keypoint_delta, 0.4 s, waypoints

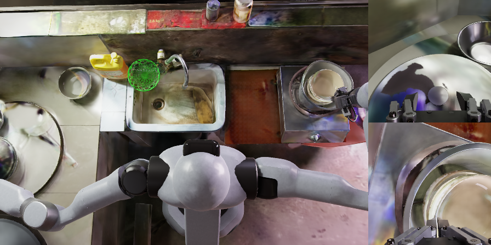R 558 1281 369, -6 96 26, -28 -27 92, 3. L -1029 1360 115, -58 71 40, 57 0 82, 59. Camera 1487, -6 98 21, 100 6 0

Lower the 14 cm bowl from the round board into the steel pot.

R498501500499500505502502496 L500500500503500504498500496
